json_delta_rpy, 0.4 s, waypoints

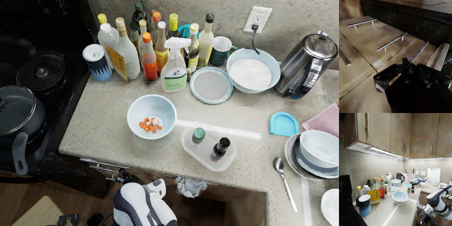R 386 178 -99, 9 82 -57, -38 56 74, 0. Camera 364 -84 805, 35 29 -89, 65 -76 1

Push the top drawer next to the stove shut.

{"arm": {"position": {"x": -27.6, "y": -39.6, "z": 23.2}, "rotation": {"roll": -0.6, "pitch": 0.0, "yaw": 0.7}, "grip": 0.62}}
